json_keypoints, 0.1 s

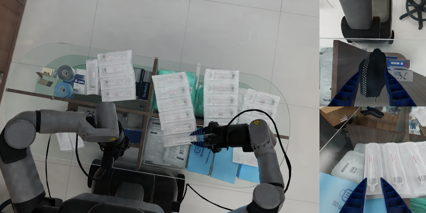R 299 -247 20, -22 79 -58, 96 27 1, 26. L 208 66 41, -42 -3 -91, -5 100 0, 45. Camera 362 -84 1259, 4 0 -100, 15 -99 1
{"right": {"points": [325.8, -341.4, 88.8, 277.2, -253.3, 19.4, 321.5, -240.7, 19.7]}, "left": {"points": [258.3, 68.6, 149.6, 206.3, 98.3, 40.5, 209.7, 32.9, 40.8]}}

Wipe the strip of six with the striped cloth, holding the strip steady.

{"right": {"points": [325.8, -341.2, 88.7, 289.4, -249.5, 19.6, 308.7, -244.0, 19.7]}, "left": {"points": [258.4, 68.4, 145.8, 206.7, 98.6, 36.7, 209.6, 32.9, 37.0]}}
